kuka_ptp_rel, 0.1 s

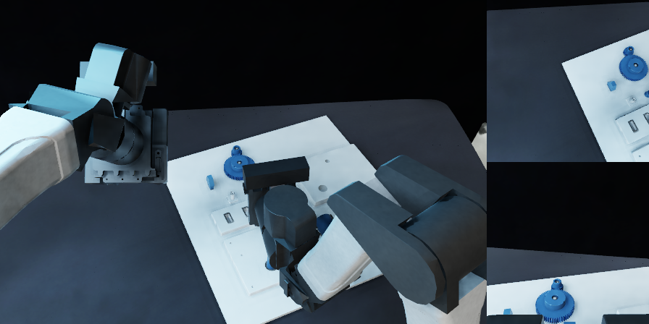R joints 29 111 35 70 24 1, 433 -90 69, 99 8 -9, 8 -100 3, 9. L joints -25 92 82 -43 -11 -16, 367 105 178, 63 -7 -77, -10 -100 1, 59. Camera -119 3 709, 69 -8 -72, -10 -99 1

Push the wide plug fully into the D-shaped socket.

R: PTP_REL {A1 2.20, A2 0.29, A3 0.08, A4 0.41, A5 3.35, A6 -0.05}
R: GRIP(0.0)
L: PTP_REL {A1 -1.61, A2 2.61, A3 2.45, A4 -0.91, A5 -0.85, A6 -1.40}
L: GRIP(52.7)
